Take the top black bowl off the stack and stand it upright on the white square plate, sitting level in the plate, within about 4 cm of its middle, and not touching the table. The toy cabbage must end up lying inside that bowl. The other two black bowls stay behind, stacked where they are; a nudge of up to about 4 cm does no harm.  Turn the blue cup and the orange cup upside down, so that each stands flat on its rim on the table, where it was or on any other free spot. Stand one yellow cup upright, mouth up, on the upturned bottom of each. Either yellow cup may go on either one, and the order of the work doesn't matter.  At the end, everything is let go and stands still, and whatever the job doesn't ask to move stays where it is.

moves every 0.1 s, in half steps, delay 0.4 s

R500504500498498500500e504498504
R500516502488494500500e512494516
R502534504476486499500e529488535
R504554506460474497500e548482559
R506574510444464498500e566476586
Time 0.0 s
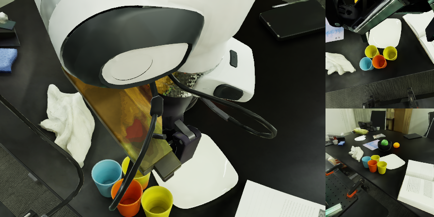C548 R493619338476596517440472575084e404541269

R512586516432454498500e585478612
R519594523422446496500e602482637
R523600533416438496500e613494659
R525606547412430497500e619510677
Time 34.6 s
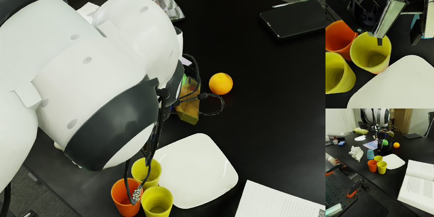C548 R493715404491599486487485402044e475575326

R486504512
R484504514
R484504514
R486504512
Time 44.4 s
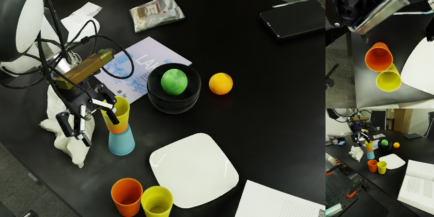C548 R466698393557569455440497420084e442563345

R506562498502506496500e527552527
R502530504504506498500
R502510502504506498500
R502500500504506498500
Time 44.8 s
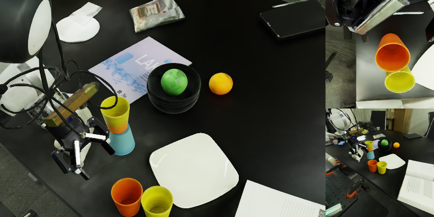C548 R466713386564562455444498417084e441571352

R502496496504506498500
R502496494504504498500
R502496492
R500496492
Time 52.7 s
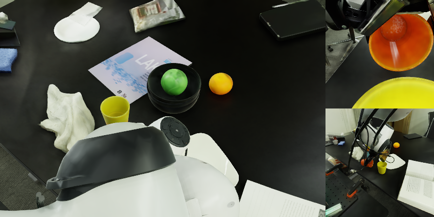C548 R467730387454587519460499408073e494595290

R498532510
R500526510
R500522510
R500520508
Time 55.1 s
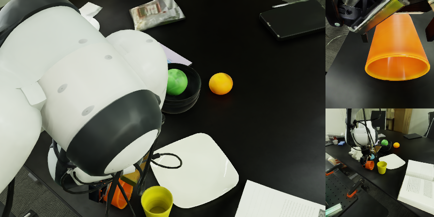C548 R465736388497600498463497407084e475577328

R510482498482506434500
R508488502482506436500
R506508504486504444500
R504526502489506454500
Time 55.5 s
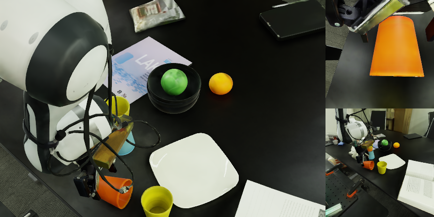C548 R465734387529595484463496407084e459572342

R504540500493506470500e481564551
R508544498497508482500
R510536498502508492500
R510524498506506496500
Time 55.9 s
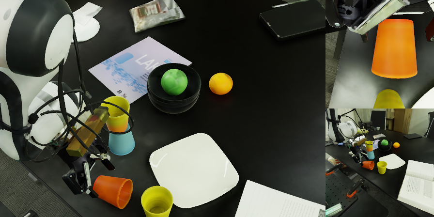C548 R465732388556579475463497407084e447575352

R508510500506506496500
R504502498506506496500
R504498498506506498500
R502496498506506498500
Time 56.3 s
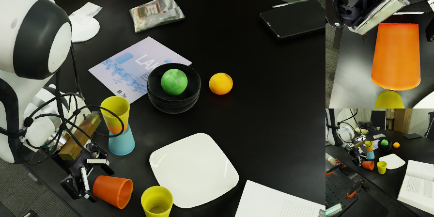C548 R465737388563572471462496408084e444582359

R500496496506504498500
R500496496506504498500
R500496494506504498500
R500496494
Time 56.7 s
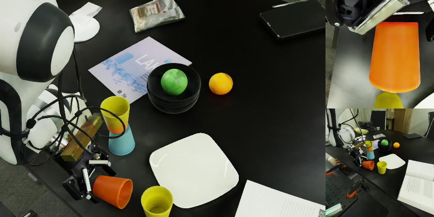C548 R466739388563572471462497408084e444584359

R500496492
R500496494
R498496496
R498496498
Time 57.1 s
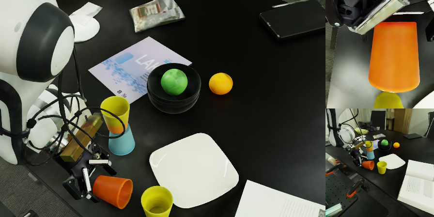C548 R466739388564572472460499408084e445584359

R498494500
R498494502
R500494502
R500494502
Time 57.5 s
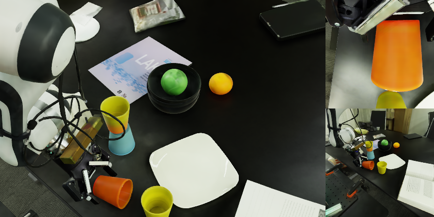C548 R466739387564572472459500409084e445584359

R500496500500500500460
R500496500500500500460
R500498498498500500460
R500500498498500500460
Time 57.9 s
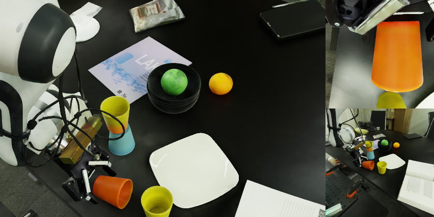C548 R466739387563572472459500409084e445584359

R500484500500500502460
R500466500500500502460
R498434500502494510460
R498408500507490520490
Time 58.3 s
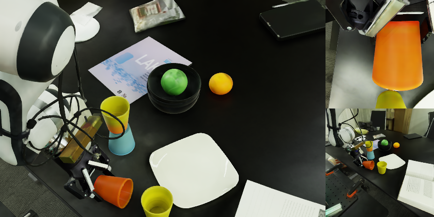C548 R466738388563572472460500409064e445583358

R494406498511484534490
R494412496515478546490
R494438492516474554490
R494462490516470558490
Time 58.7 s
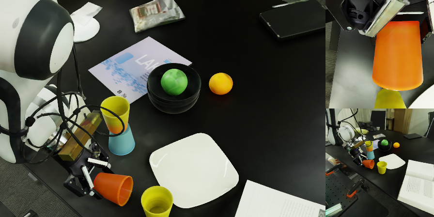C548 R466734388563573473460501408063e446579356

R490482494514468560490
R486494498514468560490
R484498506514468560490
R482498511512470560490
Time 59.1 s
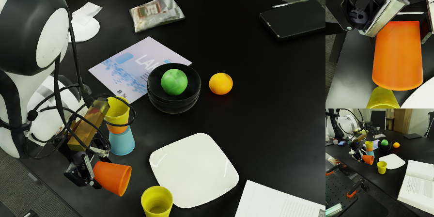C548 R465723389548586484468500405063e449566343

R482496515510470562490
R483498519510470562490
R483502523510470564490
R483508525510472566490
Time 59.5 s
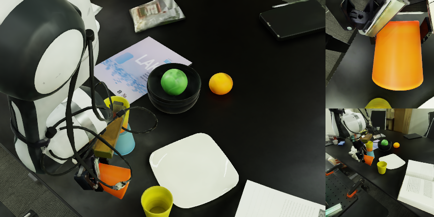C548 R464722386523597494483498402063e457562332

R483512525508472566490
R485512528506472566490
R485512534504474568490
R485512538502474568490
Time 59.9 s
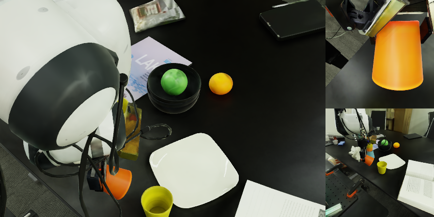C548 R463720385496600496497496400063e468564320

R485512540500476570490
R485512542500476570490
R485512540496476570490
R485512538494478570490
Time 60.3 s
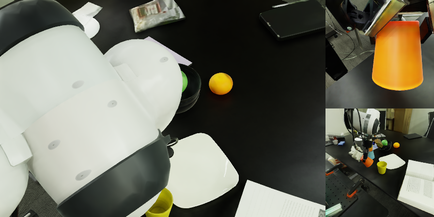C548 R461720383468594491512495401063e481573308

R485518536494480564490
R485524536494482560490
R485534536495486546490
R487542532497492534490
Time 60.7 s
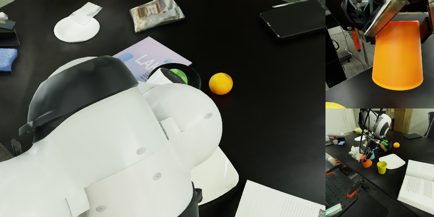C548 R460719383444581480526495404063e490588306

R491540526499496522490
R493532520500498516490
R496522516502500512490
R498516512502500510490
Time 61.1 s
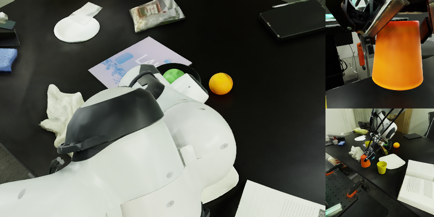C548 R459720385428563470536497407063e494603310

R498514510502500510490
R496514510502500510490
R496516508500500508490
R496514506
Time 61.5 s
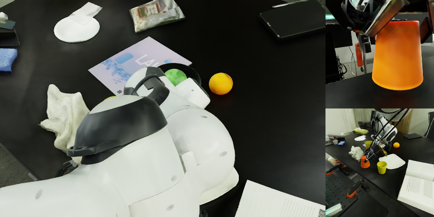C548 R459722386427561470537498407063e494608313

R496510504
R498504502
hold
R502496498
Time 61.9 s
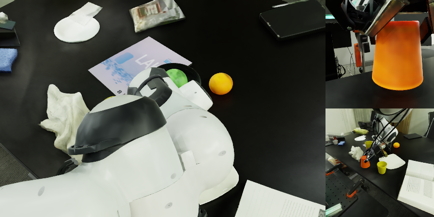C548 R459723387425559470537500407063e494610314

R502496496
R500496496
R500496496
R500496496
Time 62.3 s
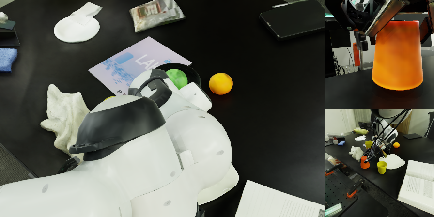C548 R458724388424558470537500407063e494611316

R500496496
R500496496
R500496496
R502500496500496494490
R506504496500494490490
R506516496500494490490
R506528496500494490490
R504532498500496492490
R504534500500496492490
R504530504502498494490
R504526508502498494490
R504524510504498494490
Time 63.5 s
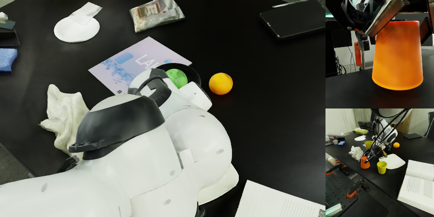C548 R458725387425558469538499407063e493611316

R504524510504498494490
R504522510504498494521
R504522510504498494521
R502520510504498494521
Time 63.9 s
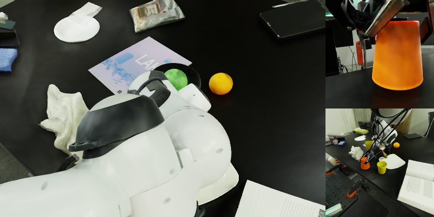C548 R458726386425558468538498408063e493611316

R500516508502500496514
R502504508502500498505
R506490506
R520458509
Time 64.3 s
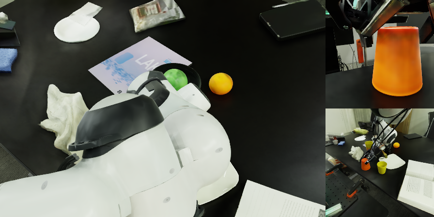C548 R459727386426560468539499408075e493611316

R532426515
R540406513500500498500
R544392505498498496500
R552414489501496480500
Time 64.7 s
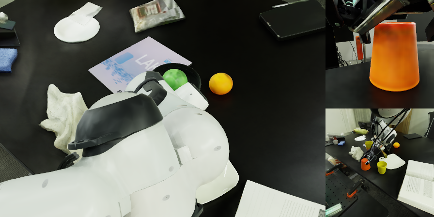C548 R459728387427561468539499408084e493611317

R553438476505494466500
R559464462511490450500
R561478454514490438500
R563484448516490432460
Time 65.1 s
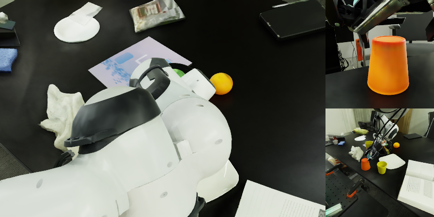C548 R465720391430564470540500408084e493607316

R562482442518492427460
R562482440518492425463
R562482438518494425473
R556482438516496432483
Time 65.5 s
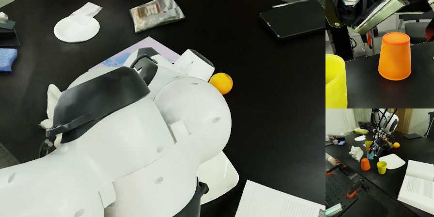C548 R476718391448581472545498411083e491595313

R552482442516500440493
R537480453511502456500e452422487
R523480463507506470500
R511480474503506482500
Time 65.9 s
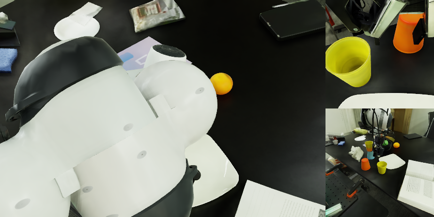C548 R487719387482596481549492413047e486581308

R505484482502508488500
R504486486502508492500
R504488488502508494500
R502488488502508494500
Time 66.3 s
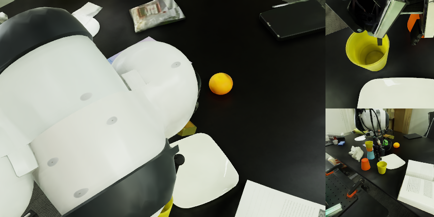C548 R492718383504599487550487414044e481572307

R502488488500508494500
R502488488500508496500
R502490492500506496500
R502494494
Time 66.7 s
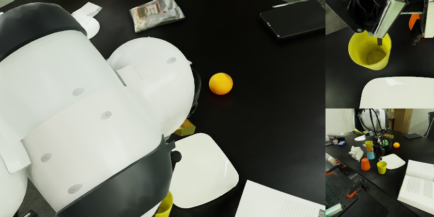C548 R492718382505599487550486414044e480571307

hold
hold
hold
R500504504
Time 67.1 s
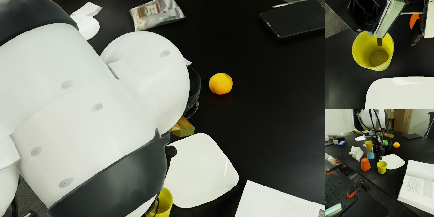C548 R493716381507599487546485413044e479569307

R498504504
R498502504
R498502504
R498502504
R498502504
R498504504
R500508504
R500512502500498504500
R502532500
R506550498
R508560498
R506564502
R504552506
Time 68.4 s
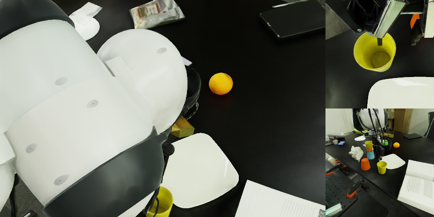C548 R492716380507599487546485412044e479569307

R502536510
R504522512
R506512512
R506506510
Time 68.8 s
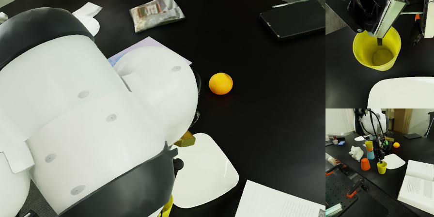C548 R493724378506599487547486413044e482573307

R506506508
R506506506500502498460
R504504506500500498460
R502504504500500498460
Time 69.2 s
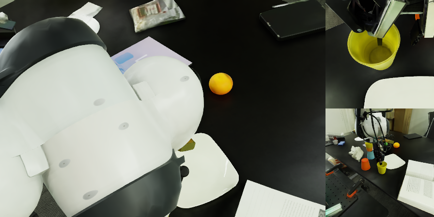C548 R493726379505599487547486413044e483576308

R500502502500500500469
R500502500500500500479
R500500500500500500489
R492482500500502500495
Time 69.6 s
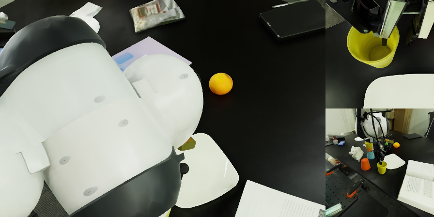C548 R493726379506599487547486413025e483576309

R484466500500502500495
R468424509500518500495
R454384515500532500496
R435340524498558500496
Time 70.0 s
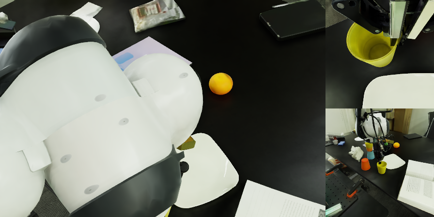C548 R493726380506599487547486413004e483576309

R423314522492576498496
R410330519488590496496
R404358517486596494496
R408436511486592496496
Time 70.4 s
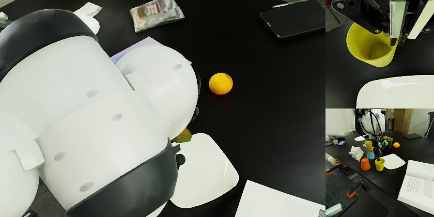C548 R489720386503599490537490408004e481573309

R416504508488586496496
R436538500488564498496
R454546497492544502496
R472530497496526504496
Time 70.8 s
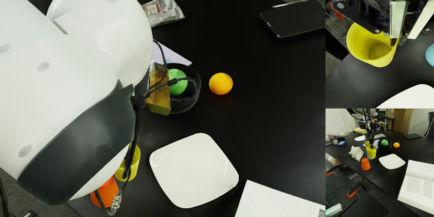C548 R475695396497599490487490401004e470560310

R488514496498514504496
R496504496498508502496
hold
R496496498
